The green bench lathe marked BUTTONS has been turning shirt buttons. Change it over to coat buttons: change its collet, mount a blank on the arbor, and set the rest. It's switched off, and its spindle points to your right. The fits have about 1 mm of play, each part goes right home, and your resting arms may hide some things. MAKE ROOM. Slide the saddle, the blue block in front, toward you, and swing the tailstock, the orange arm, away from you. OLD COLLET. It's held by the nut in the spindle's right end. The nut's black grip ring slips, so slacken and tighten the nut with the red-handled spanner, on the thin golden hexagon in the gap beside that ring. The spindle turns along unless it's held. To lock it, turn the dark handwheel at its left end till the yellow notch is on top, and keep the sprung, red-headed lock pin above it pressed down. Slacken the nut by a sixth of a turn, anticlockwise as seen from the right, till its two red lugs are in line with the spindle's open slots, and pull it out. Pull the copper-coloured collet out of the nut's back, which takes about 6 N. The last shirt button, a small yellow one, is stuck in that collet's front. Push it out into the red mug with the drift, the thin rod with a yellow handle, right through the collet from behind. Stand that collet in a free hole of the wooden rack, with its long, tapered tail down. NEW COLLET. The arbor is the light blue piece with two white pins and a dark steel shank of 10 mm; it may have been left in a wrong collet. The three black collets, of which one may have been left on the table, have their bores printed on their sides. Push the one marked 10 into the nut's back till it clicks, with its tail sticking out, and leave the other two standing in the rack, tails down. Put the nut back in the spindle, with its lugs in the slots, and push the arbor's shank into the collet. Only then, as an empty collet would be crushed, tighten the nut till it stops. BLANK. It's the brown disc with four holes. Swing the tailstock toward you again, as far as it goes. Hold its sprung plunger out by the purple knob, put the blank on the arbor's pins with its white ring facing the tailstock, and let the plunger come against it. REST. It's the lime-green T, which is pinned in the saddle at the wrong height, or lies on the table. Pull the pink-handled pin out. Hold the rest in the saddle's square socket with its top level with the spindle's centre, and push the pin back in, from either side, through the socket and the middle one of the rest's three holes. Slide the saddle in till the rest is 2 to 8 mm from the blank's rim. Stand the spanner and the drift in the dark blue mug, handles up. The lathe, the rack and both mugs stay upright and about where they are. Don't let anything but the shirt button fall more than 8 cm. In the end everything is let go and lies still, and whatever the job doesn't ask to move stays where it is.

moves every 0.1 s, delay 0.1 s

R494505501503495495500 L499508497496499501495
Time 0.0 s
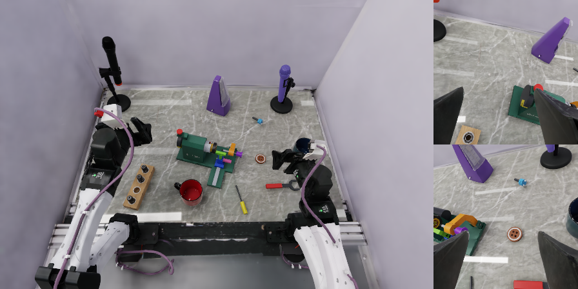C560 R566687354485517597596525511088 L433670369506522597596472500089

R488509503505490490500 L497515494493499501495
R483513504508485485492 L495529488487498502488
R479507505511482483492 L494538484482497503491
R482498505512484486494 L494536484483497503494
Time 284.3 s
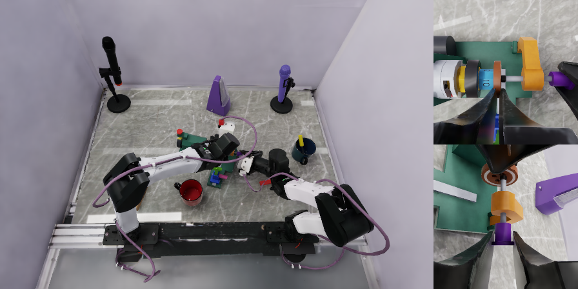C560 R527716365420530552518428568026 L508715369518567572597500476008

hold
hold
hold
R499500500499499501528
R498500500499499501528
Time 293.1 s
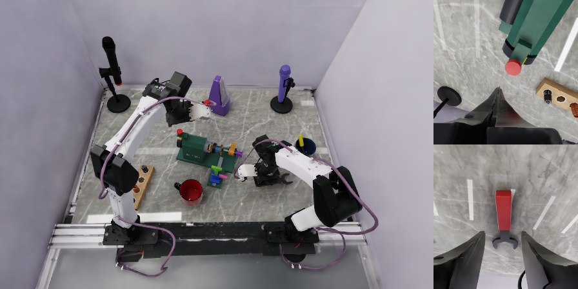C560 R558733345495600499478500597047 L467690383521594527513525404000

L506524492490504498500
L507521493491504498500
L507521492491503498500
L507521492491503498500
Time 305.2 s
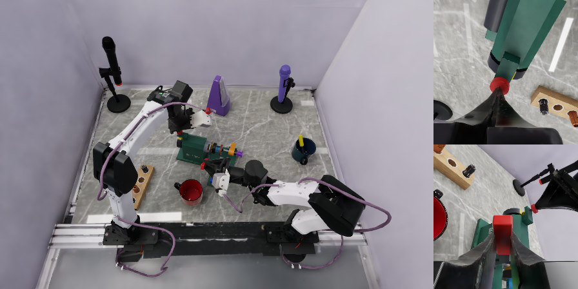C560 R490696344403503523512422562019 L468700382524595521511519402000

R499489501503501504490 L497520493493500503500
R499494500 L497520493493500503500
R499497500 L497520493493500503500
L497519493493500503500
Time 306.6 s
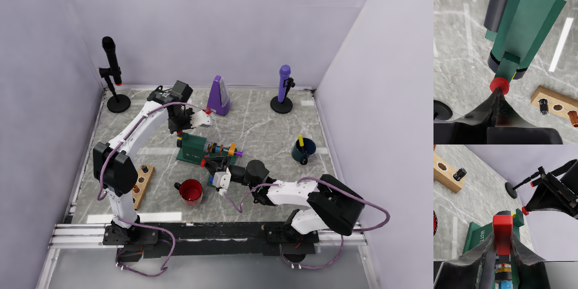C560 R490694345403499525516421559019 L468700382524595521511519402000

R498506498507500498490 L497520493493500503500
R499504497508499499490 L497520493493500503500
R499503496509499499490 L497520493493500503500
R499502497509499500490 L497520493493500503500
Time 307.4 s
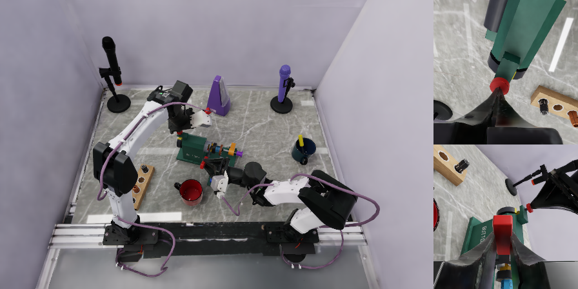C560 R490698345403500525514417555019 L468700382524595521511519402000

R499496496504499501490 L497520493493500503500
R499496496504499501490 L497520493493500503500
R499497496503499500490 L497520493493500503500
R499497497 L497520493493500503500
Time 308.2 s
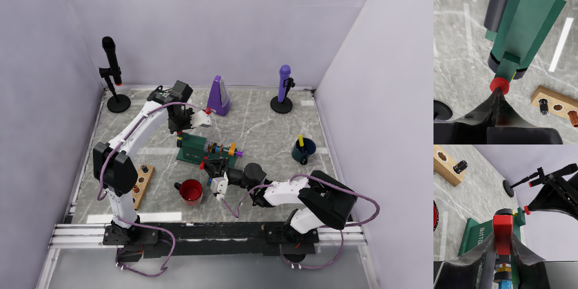C560 R489698344403500525514416552019 L468700382524595521511519402000

L497520493493500503500
R501498500 L497520493493500503500
L497520493493500503500
L497520493493500503500
L497520493493500503500
L497520493493500503500
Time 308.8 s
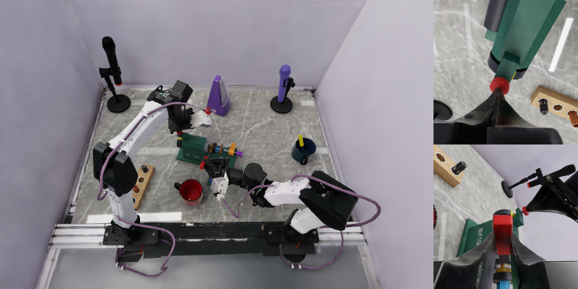C560 R490697344403499525514415551019 L468700382524595521511519402000

R500503501 L497520493493500503500
R500503501 L497519493493500503500
R500502500 L497520493493500503500
R499502500 L497520493493500503500
L497520493493500503500
L497520493493500503500
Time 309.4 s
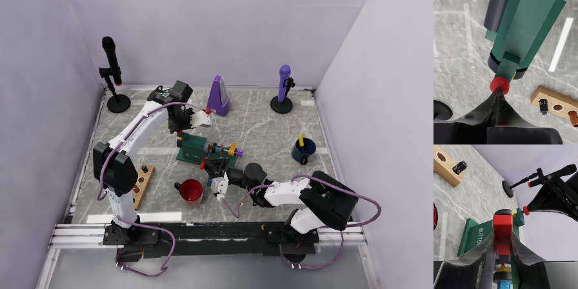C560 R490697344403499525514415552019 L468700382524595521511519402000

L497520493493500503500
L497520493493500503500
R500501503 L497519493493500503500
R501503505 L497520493493500503500
R501503505 L497520493493500503500
R501504507 L497520493493500503500
R501505508501500501490 L497520493493500503500
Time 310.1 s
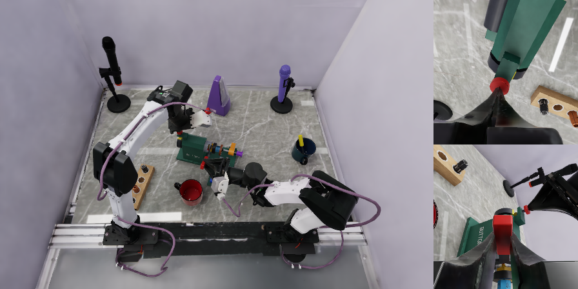C560 R490698345403500525513416552019 L468700382524595521511519402000

R500503507 L497520493493500503500
R500502508 L497520493493500503500
R500502508 L497520493493500503500
R501503508 L497519493493500503500
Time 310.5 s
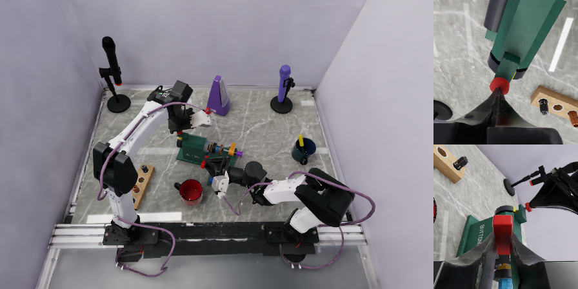C560 R490699347403500525513416552019 L468700382524595521511519402000

R500503508 L497520493493500503500
R500504508 L497520493493500503500
R499503507 L497520493493500503500
R499504508 L497520493493500503500
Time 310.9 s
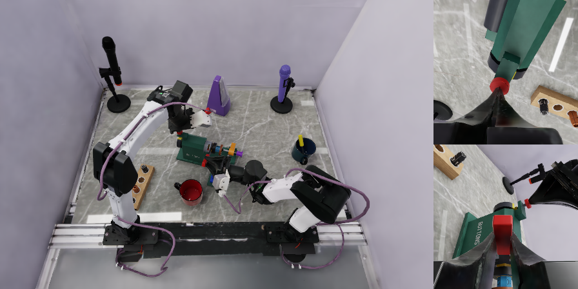C560 R491700349403500525514415551019 L468700382524595521511519402000

R499504508 L497520493493500503500
R498504508 L497519493493500503500
R497502506 L497520493493500503500
R497500503 L497520493493500503500
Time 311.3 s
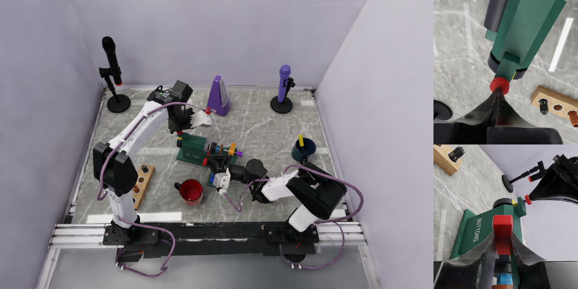C560 R492702351403499525514415551019 L468700382524595521511519402000

R497499502 L497520493493500503500
R497499502 L497520493493500503500
R497499502 L497520493493500503500
R498499501 L497520493493500503500
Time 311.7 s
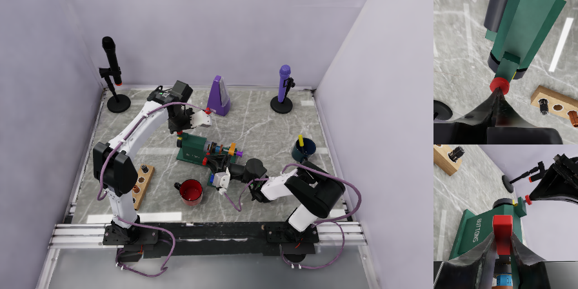C560 R492702351403499525514415551019 L468700382524595521511519402000

R498499501 L497520493493500503500
R498499501 L497520493493500503500
R499496503495500502490 L497520493493500503500
R500493505491500502490 L497520493493500503500
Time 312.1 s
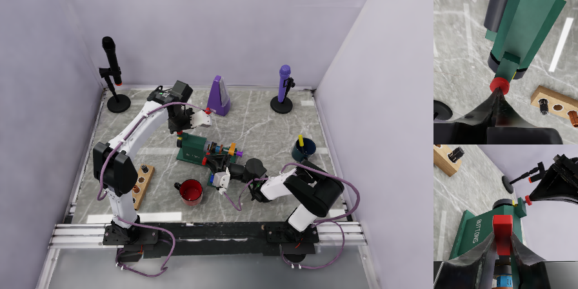C560 R491702351403499525514415551019 L468700382524595521511519402000

R501491507487500503490 L497520493493500503500
R502490508485500503490 L497519493493500503500
R504490508484500503490 L498516494494500502500
R504490509484500502490 L498511494495500502500
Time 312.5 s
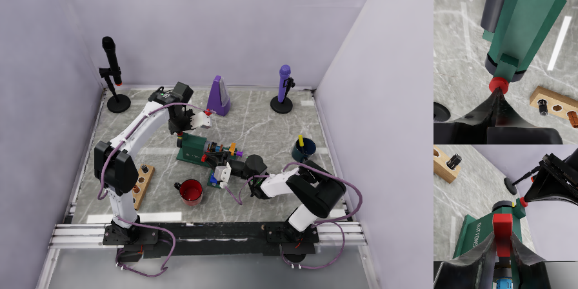C560 R491700353403497524517422560019 L468702381523595519511517402000

R505490509483501502490 L498510494495500502500
R505491509483501502490 L498510494495500502500
R505492509483501502490 L498510494495500502500
R505492509484501502490 L498510494496500502500
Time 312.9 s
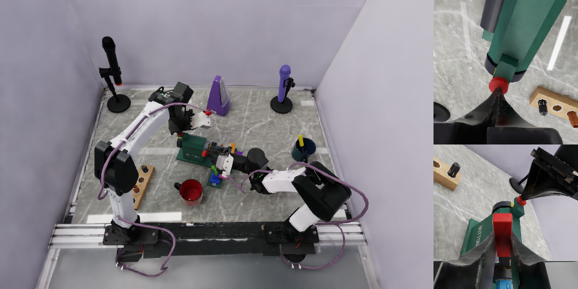C560 R492697356403498523519433572019 L468702381523595519511517402000

R505493510483501502490 L498510494496500502500
R505493509483501502490 L498510494495500502500
R505495506488501501490 L498510494495500502500
R504498503492501500490 L498510494495500502500
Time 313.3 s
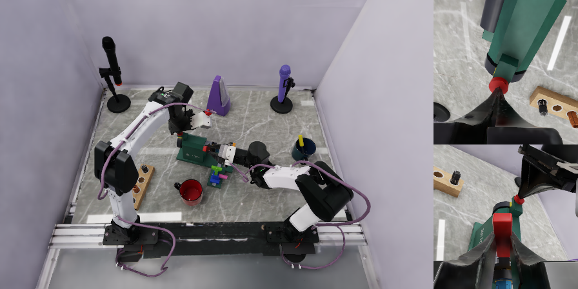C560 R492694359403498523520445581019 L468702381523595519511517402000

R504500500496501499490 L498510494495500502500
R504500500498502499490 L498510494495500502500
R504501499 L498510494495500502500
R503501499 L498510494495500502500
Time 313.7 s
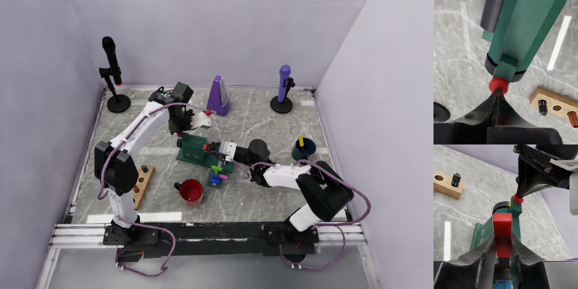C560 R492694360403498523521448583019 L468702381523595519511517402000

R503501499 L498510494495500502500
R503501499 L498510494495500502500
R503502499 L498510494496500502500
R502502500 L498510494496500502500
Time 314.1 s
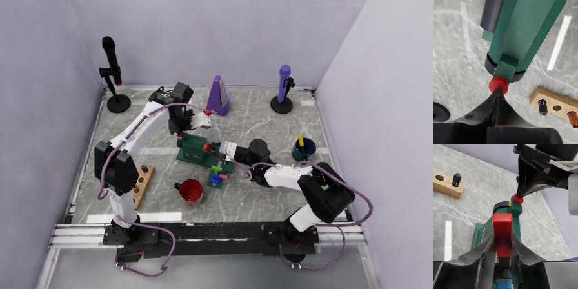C560 R493693360403499523521449583019 L468702381523595519511517402000

R502503501 L498510494495500502500
R502504501 L498510494495500502500
R502503501 L498510494495500502500
R501503501 L498510494495500502500
R501503500 L498510494495500502500
R501503501 L498510494495500502500
R502503501 L498510494495500502500
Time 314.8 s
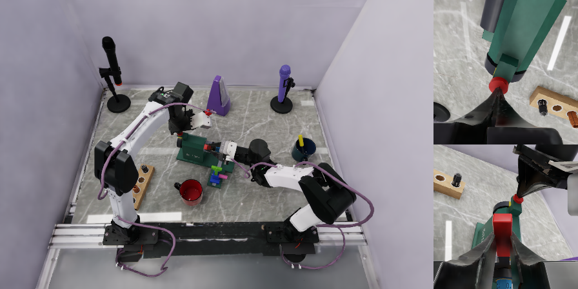C560 R493693360403499524521449583019 L468702381523595519511517402000

R502503501 L498510494495500502500
R501503500 L498510494495500502500
R500503500 L498510494495500502500
R500502500 L498510494495500502500
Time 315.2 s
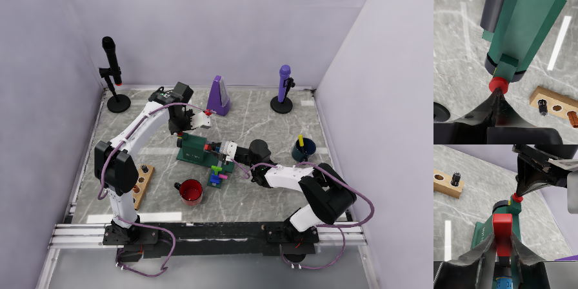C560 R493693360403499525522449583019 L468702381523595519511517402000

L498510494496500502500
L498510494495500502500
L498510494495500502500
L498510495496500502500
R501499503495498503490 L498510494495500502500
R502497507491497506490 L498510494495500502500
R504495510487497508490 L498510494495500502500
R503494512485496509490 L498510494495500502500
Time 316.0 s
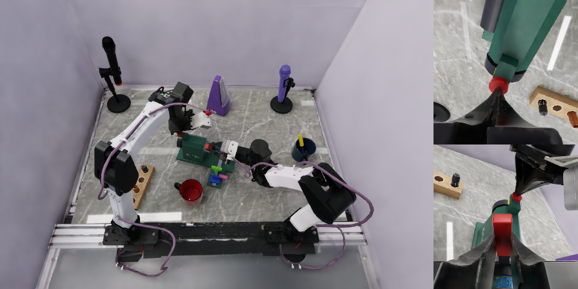C560 R494693361403497525523452585019 L468702381523595519511517402000

R501492513483496508490 L498510494495500502500
R500492515481496507490 L498510494495500502500
R500493516480497506490 L498510494495500502500
R499494516480497505490 L498510494495500502500
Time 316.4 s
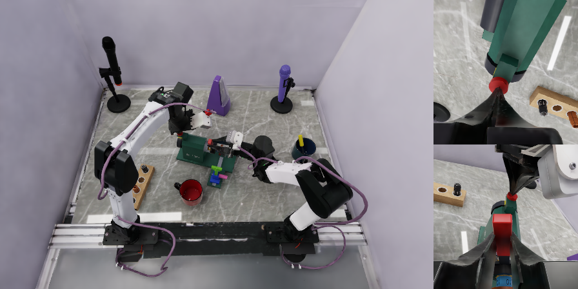C560 R496692365403494525526469591019 L468702381523595519511517402000

R499495516480497505490 L498510494495500502500
R499496516480496505490 L498510494495500502500
R499497516480496505490 L498510494496500502500
R499498517480496505490 L498510494495500502500
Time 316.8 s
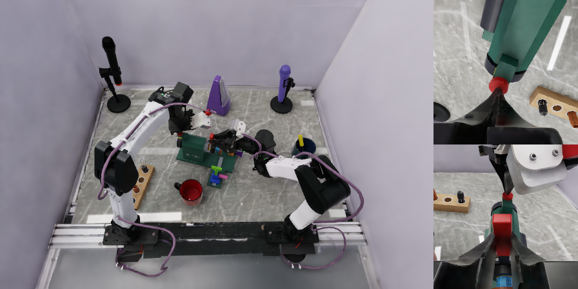C560 R497691369404493526527485595019 L468702381523595519511517402000

R499498517480496504490 L498510494495500502500
R499499517480497504490 L498510494495500502500
R498500516481497504490 L498510494496500502500
R498501514483497504490 L498510494495500502500
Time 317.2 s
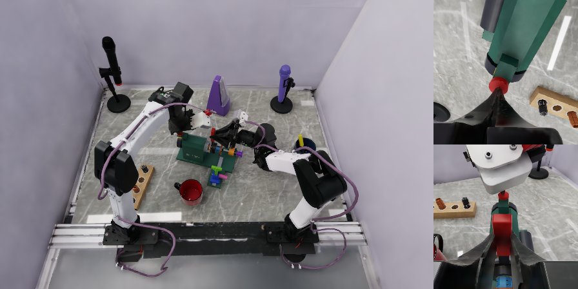C560 R498691373404494527527503596019 L468702381523595519511517402000

R498501512486496503490 L498510494495500502500
R498501510487496503490 L498510494495500502500
R497501510488496503490 L498510494495500502500
R498502510487496503490 L498510494495500502500
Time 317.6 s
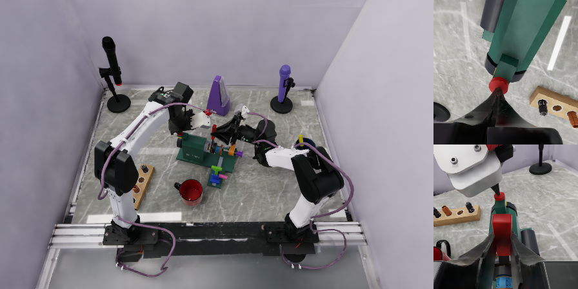C560 R499691377404494529527517595019 L468702381523595519511517402000

R497501508490496502490 L498510494495500502500
R496501505493496501490 L498510494495500502500
R496500502496496501490 L498510494495500502500
R496500502498496500490 L498510494495500502500
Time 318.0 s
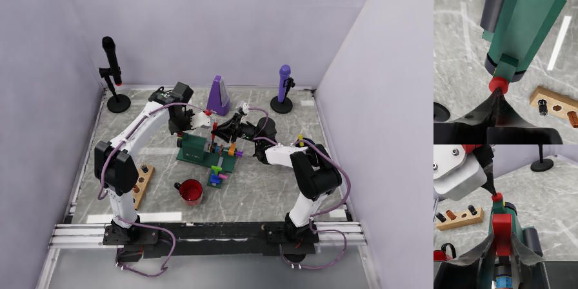C560 R499692379405495529527525593019 L468702381523595519511517402000

R495500501498496500490 L498510494495500502500
R495500501498496500490 L498510494495500502500
R496499501498497500490 L498510494495500502500
R497499500 L498510494495500502500
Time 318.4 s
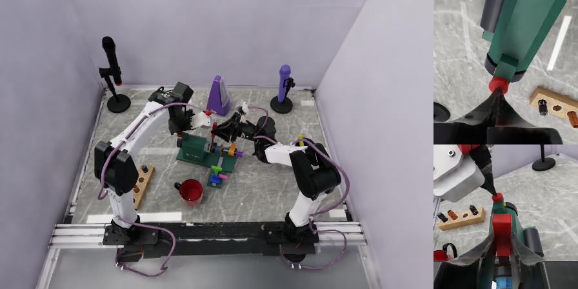C560 R499692380404495528526527593019 L468702381523595519511517402000

L498510494495500502500
L498510494495500502500
L498510494495500502500
L498510494495500502500
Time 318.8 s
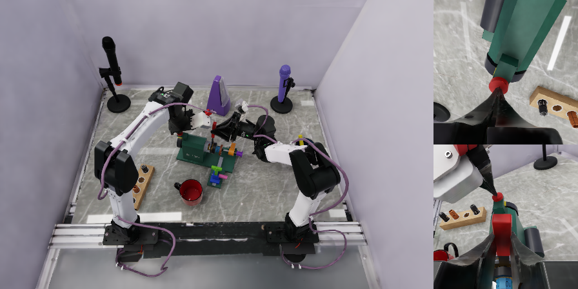C560 R499692380404495527525528593019 L468702381523595519511517402000

R500500502499500501490 L498510494495500502500
R500500503497500501490 L498510494495500502500
R501501504495500501490 L498510494496500502500
R501501505494500502490 L498510494495500502500
R502501507492501502490 L498510494495500502500
R502502508491501502490 L498510494495500502500
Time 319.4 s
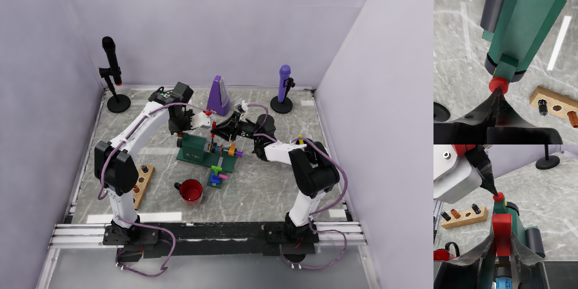C560 R499692380403495525523528593019 L468702381523595519511517402000

R502502507491502502490 L498510494495500502500
R501502506492503502490 L498510494495500502500
R501502506492503502490 L498510494495500502500
R501502506492504502490 L498510494495500502500
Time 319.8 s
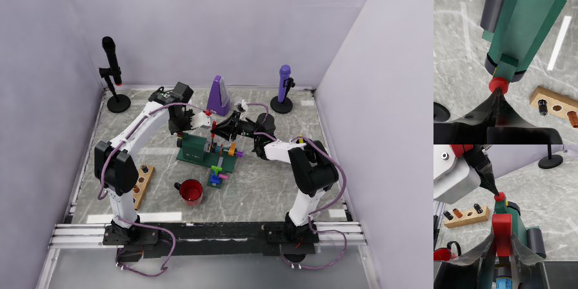C560 R499692380403495523521529593019 L468702381523595519511517402000

R502502506492504502490 L498510494495500502500
R502502506492504502490 L498510494495500502500
R502502507492504502490 L498510494495500502500
R502502506492504501490 L498510494495500502500
R501501503495504501490 L498510494495500502500
R501500501499504500490 L498510494496500502500
R500499498502504500490 L498510494495500502500
R500499495505504499490 L498510494495500502500
R500498493508504499490 L498510494495500502500
R499497490511504498490 L498510494495500502500
R499498491509504498490 L498510494496500502500
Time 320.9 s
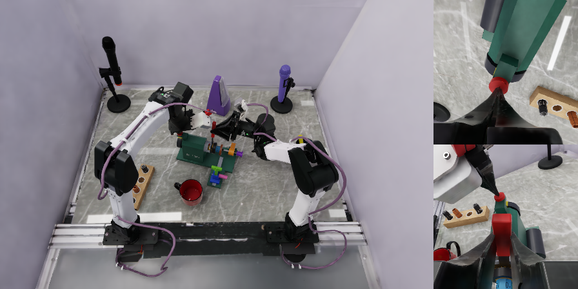C560 R498692380403495524522528594019 L468702381523595519511517402000

R500498492508504499490 L498510494495500502500
R500498494506503499490 L498510494495500502500
R501498494505503500490 L498510494495500502500
R501496495505502500490 L498510494495500502500
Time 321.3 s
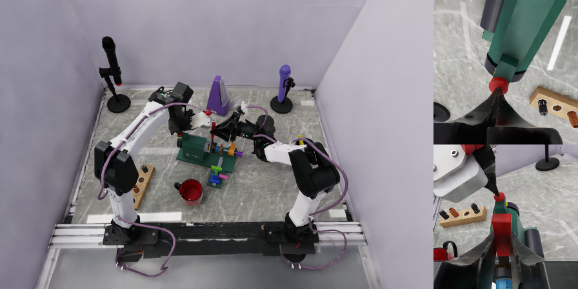C560 R498692379403495525523525594019 L468702381523595519511517402000

R501495495505502499490 L498510494495500502500
R501493496505502499490 L498510494495500502500
R501491497504501500490 L498510494495500502500
R501490497504501500490 L498510494495500502500
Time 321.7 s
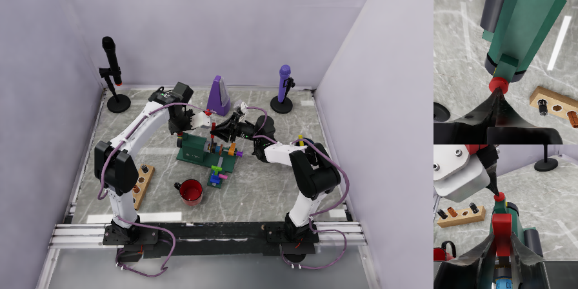C560 R498692379403495526524523594019 L468702381523595519511517402000

R502488497503501500490 L498510494496500502500
R502486498504501500490 L498510494495500502500
R502484498504501501490 L498510494495500502500
R502484498504501501490 L498510494495500502500
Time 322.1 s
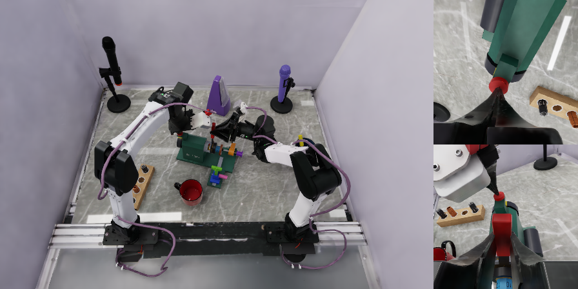C560 R498692379404497526525523594019 L468702381523595519511517402000

R501484498504501501490 L498510494495500502500
R501484498504500502490 L498510494496500502500
R501484498505500502490 L498510494495500502500
R501484498505500502490 L498510494495500502500
